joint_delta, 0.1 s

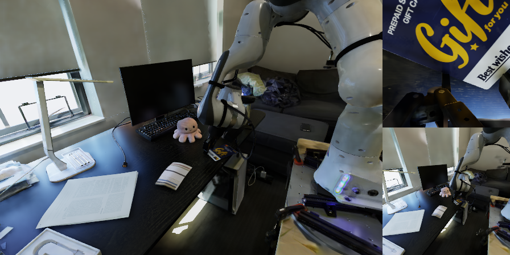R joints -25 36 27 -141 48 200 -51, 500 -52 11, 32 -2 -95, 3 100 -1, 54. Camera 152 619 502, 50 -75 -43, -84 -53 -5

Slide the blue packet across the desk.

R483496511474493503505501
